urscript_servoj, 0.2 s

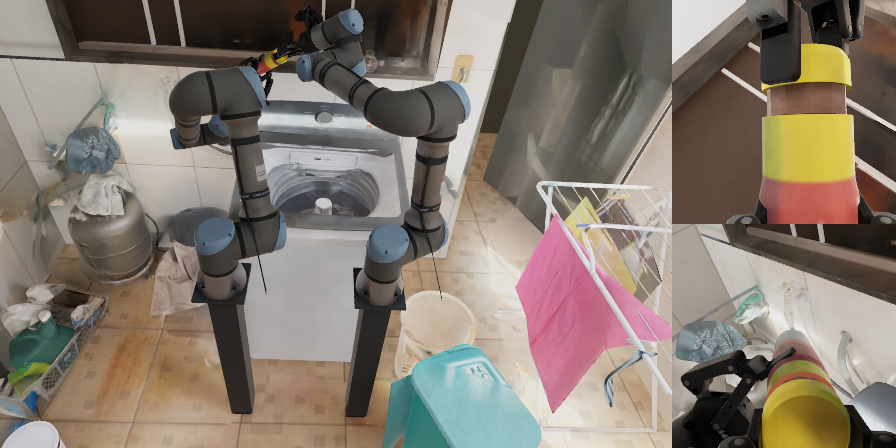R joints -58 -97 -87 -33 115 -1, 601 106 1342, 38 74 -55, 78 -58 -25, 52. L joints -68 -117 -111 81 45 33, 637 161 1301, 81 -44 39, 5 -62 -78, 48. Camera -937 -41 1996, 73 -4 -68, 0 -100 6
servoj([-1.0120, -1.7017, -1.5203, -0.5754, 2.0149, -0.0188]) # right
rq_move(105) # right
servoj([-1.1804, -2.0337, -1.9370, 1.4146, 0.7820, 0.5772]) # left
rq_move(115) # left

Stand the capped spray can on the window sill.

servoj([-1.0054, -1.7126, -1.5182, -0.5642, 2.0101, -0.0142]) # right
rq_move(220) # right
rq_move(232) # left
